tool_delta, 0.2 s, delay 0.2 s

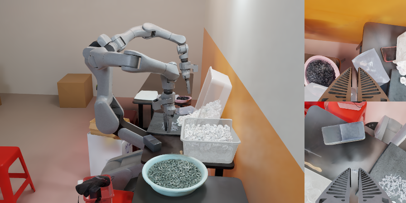R 92 753 1559, 0 100 0, -36 0 93, 22. L 290 694 2129, 17 98 -8, -2 -8 -100, 17. Camera 819, 0 34 94, 100 0 0

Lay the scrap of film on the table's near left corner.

R499503500500500500495 L500500500500500500501
